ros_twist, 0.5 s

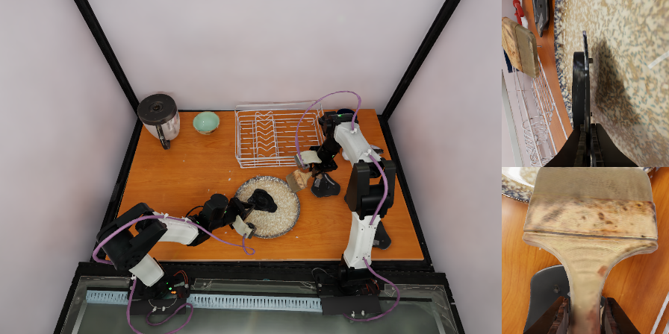R 367 -231 108, -11 26 -96, 96 27 -3, 18. L 253 1 64, 49 -74 -46, -27 37 -89, 2. Camera -155 -12 967, 54 1 -84, -1 -100 -2

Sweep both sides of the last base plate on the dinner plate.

right_twist: {linear: {x: 0.000, y: 0.000, z: 0.000}, angular: {x: 0.00, y: 0.00, z: 0.00}}
right_gripper: {position: 0.000}
left_twist: {linear: {x: 0.003, y: -0.001, z: 0.001}, angular: {x: -0.01, y: 0.00, z: 0.00}}
left_gripper: {position: 0.000}
